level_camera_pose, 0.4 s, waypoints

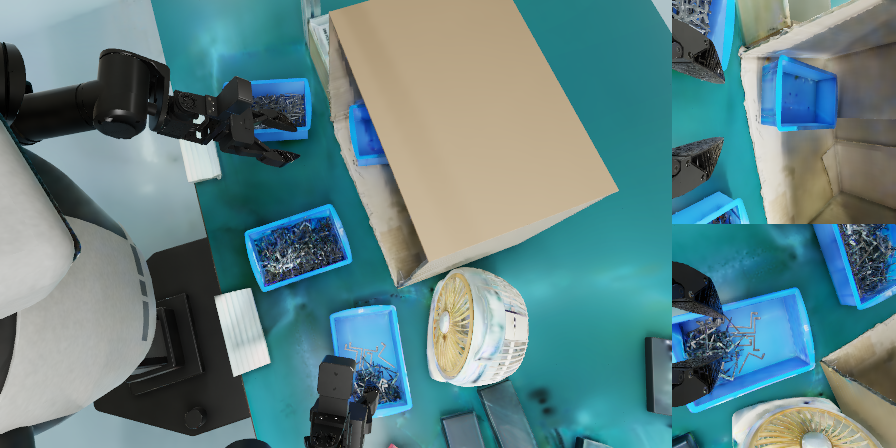R 33 830 -69, 21 91 37, 97 -16 -15, 39. L -86 838 407, 77 64 10, 13 1 -99, 56. Camera 952, 0 96 26, 100 0 0
R508707233521591537597484485039 L478709352577564510513501401056

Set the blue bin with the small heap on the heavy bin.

R501711240506598518599492511039 L459711366561579512512506401039
